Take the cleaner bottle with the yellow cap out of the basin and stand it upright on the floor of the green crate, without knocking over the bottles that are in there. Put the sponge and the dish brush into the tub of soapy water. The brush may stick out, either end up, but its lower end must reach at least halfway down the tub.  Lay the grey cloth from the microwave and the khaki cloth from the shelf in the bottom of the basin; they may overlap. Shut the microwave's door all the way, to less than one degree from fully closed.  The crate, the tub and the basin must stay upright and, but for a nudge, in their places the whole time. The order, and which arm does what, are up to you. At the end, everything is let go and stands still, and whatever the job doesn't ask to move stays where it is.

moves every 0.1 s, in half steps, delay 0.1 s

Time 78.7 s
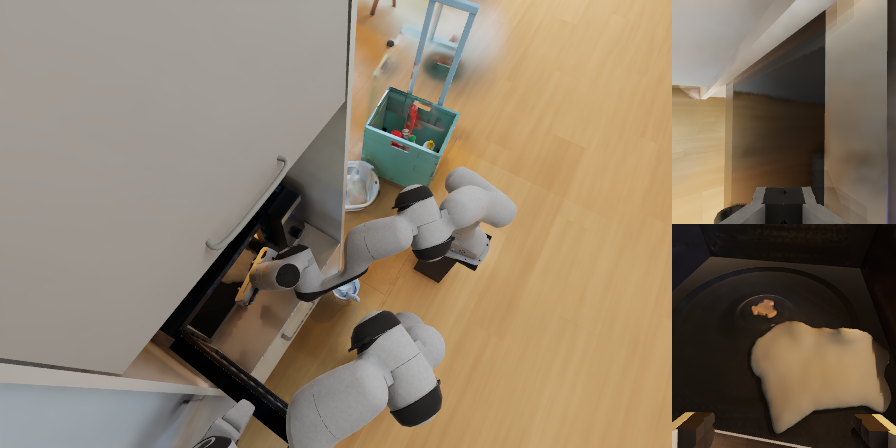C565 R426812349441577524537500593077e564740366 L445770241529583548545444570000e532697268

hold
R490510507
R479522511500504500500
R476526511
R469534511
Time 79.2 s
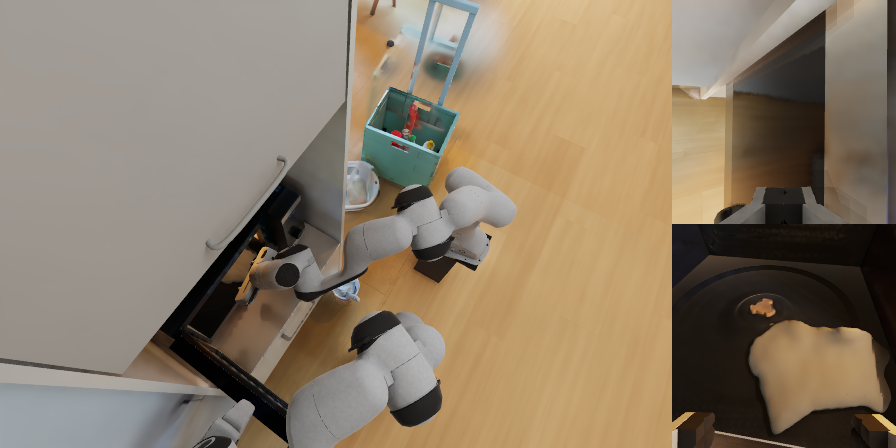C565 R426813350441577524538500593077e563742367 L445770241529583548545444570000e532697268

R465536508
R466536506501504502500
R467534505
R471530502
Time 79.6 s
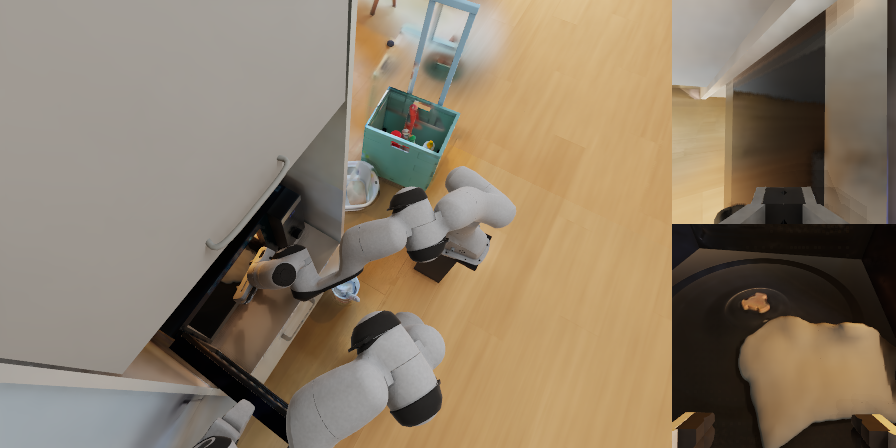C565 R423818352441577525539500592077e560746367 L445770241529583548545444570000e532697268

R476524499
R480524499
R484524498
R486528497
